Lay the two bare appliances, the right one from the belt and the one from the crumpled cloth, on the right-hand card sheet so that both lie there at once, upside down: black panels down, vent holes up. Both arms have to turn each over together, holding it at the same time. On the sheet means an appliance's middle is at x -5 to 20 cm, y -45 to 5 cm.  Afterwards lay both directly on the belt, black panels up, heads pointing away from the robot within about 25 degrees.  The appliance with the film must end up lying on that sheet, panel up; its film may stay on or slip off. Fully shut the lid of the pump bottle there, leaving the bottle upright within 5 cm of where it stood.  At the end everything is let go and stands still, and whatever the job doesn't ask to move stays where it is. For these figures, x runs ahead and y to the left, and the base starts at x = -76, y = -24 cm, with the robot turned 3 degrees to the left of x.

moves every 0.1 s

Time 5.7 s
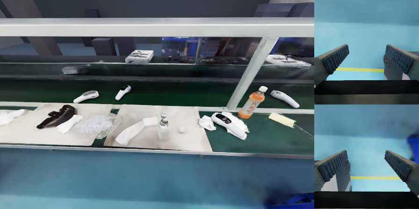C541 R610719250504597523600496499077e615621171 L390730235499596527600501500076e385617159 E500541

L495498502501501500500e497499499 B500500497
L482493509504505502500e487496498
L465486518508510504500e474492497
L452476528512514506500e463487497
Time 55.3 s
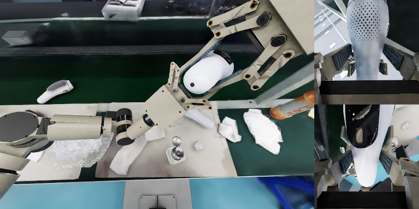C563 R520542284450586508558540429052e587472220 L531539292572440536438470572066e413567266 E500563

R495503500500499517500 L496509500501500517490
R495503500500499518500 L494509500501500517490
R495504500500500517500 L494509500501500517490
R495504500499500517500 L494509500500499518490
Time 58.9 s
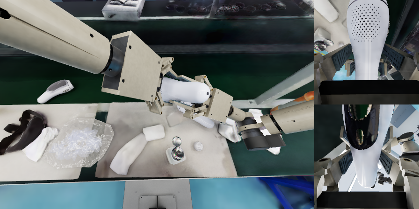C563 R510553286414448504471543415052e619546275 L511566291553580530521454586066e413485240 E500563

R500501500499500503500
R499501501499500503500 L499501500500500503490
R499500501498500503500 L498501499499500504490
R500500500498500504500 L499501499499500504490
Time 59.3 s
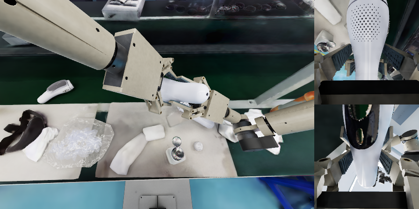C563 R510554286417444505468540414052e617550275 L510566291548583529523456587066e416485239 E500563

R500501500499499504500 L499501500499500504490
R499501500499499503500 L498501500499500503490
hold
R500500500499500501524
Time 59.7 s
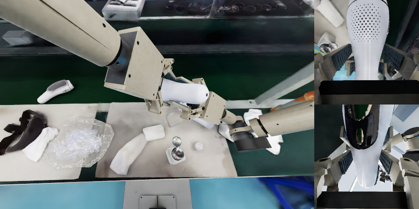C563 R509554286419441505468537413055e616553275 L509567291545585528524458588066e418486238 E500563

R500499500500500501524
R500499500500500500517
hold
hold
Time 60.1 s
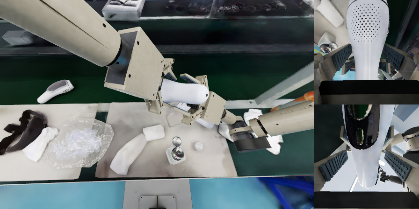C563 R509554286419441505467537413076e616553275 L509567291545585528524458588066e417485238 E500563

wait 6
L486489501
L473479502
L470476502
L470476502
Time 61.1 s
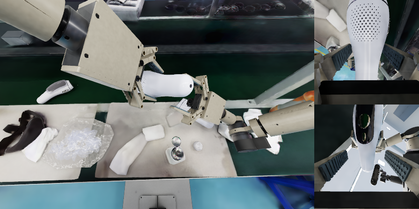C563 R509554286419441505467537413076e616553275 L498559292545585528524459588066e408482237 E500563

L484487502
L497497501
hold
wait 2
L484521507502504506490e497504506
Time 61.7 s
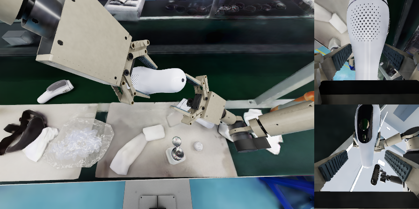C563 R509554286419441505467537413076e616553275 L494559293544585528526458587066e404482237 E500563

L455559516506513516490e490511518
L452563512506515516490e488512519
L479528503502507507490e494506509
L497504500
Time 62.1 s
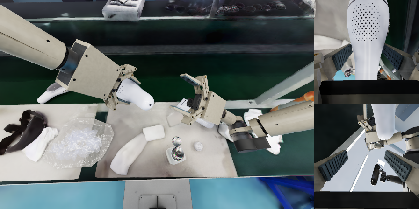C563 R509554286419441505467537413076e616553275 L480576297533590528546459579065e402485243 E500563

hold
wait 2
L497508502501502503490e502502502
L486528507506510510490e509505505
L474549511511520519490e517508507
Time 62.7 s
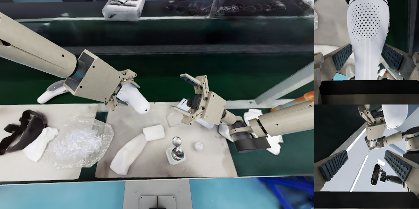C563 R509554286419441505467537413076e616553275 L476585299526592530560460569065e405487244 E500563

L466562511512527525490e524513510
L463566508511533528490e527516511
L463562503509536528490e527518510
L468553498506535525490e524517508
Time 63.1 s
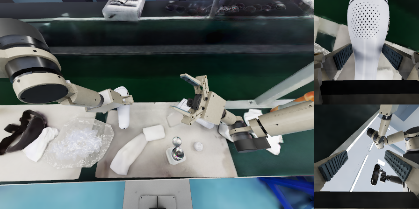C563 R509554286419441505467537413076e616553275 L460613303505592538597486522064e415493249 E500563

L476540495503529519490e519514505
L486523496501517511490e511508503
L494508498501506504490e504503501
hold
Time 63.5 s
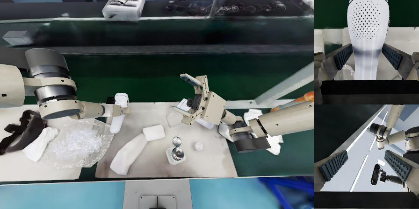C563 R509554286419441505467537413076e616553275 L454621301500592539600500499064e420497250 E500563

hold
hold
hold
L501506499499499500490
L501512498
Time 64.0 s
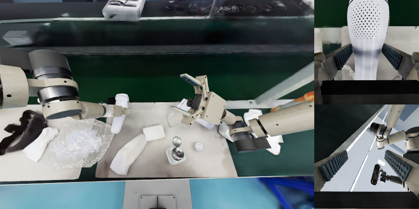C563 R509554286419441505467537413076e616553275 L455623301500592539600500500064e421498251 E500563

L500513498498499500490
L499510498
L500508499
L500507500
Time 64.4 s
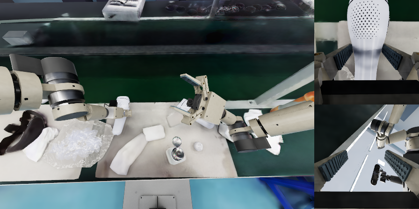C563 R509554286419441505467537413076e616553275 L455627300500593537600500501064e422501252 E500563

L500504500500499500514
L499501499500499500512
L499500500500500500510
hold
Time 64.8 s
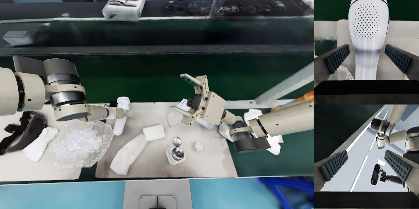C563 R509554286419441505467537413076e616553275 L455628300500593537600500502074e422501252 E500563

hold
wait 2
L500494497
L500488495
L501479493
